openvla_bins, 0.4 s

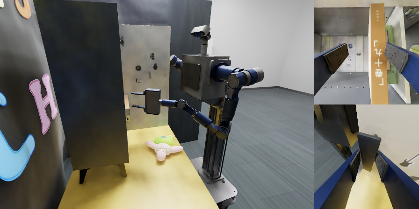R 44 -223 1238, 54 73 -41, -76 22 -61, 29. L -148 -32 988, -96 -11 27, -1 94 35, 76. Camera 768, 0 -94 -34

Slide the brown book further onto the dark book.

128 128 128 128 128 128 70 111 117 131 128 128 128 225
